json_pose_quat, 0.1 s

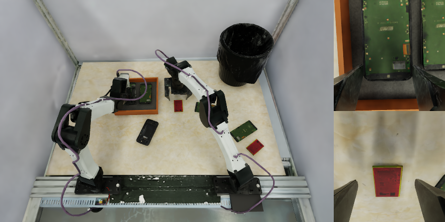R 455 -58 39, 22 1 -98, 5 -100 0, 85. L 440 212 54, 72 0 -69, -1 -100 0, 70. Camera -154 -39 966, 49 4 -87, 1 -100 -4
{"right": {"position": [0.455, -0.058, 0.039], "rotation": [0.002, -0.993, -0.024, -0.112], "gripper": 0.085}, "left": {"position": [0.440, 0.212, 0.054], "rotation": [0.000, -0.919, 0.003, -0.394], "gripper": 0.070}}

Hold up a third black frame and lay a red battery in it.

{"right": {"gripper": 0.086}, "left": {"position": [0.439, 0.213, 0.029], "rotation": [0.001, -0.916, 0.008, -0.400], "gripper": 0.058}}
